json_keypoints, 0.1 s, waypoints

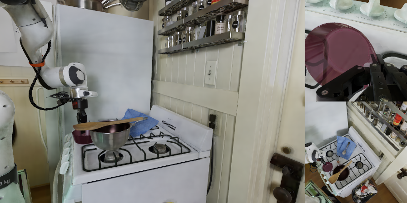R 335 222 35, -2 -24 -97, 9 97 -24, 3. Camera 62 -640 340, 64 75 -16, 76 -65 4
{"arm": {"points": [337.8, 250.8, 151.2, 334.3, 210.7, 37.6, 336.5, 233.3, 31.9]}}

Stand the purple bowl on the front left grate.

{"arm": {"points": [336.7, 252.2, 162.9, 333.9, 213.7, 48.9, 335.9, 233.0, 44.0]}}
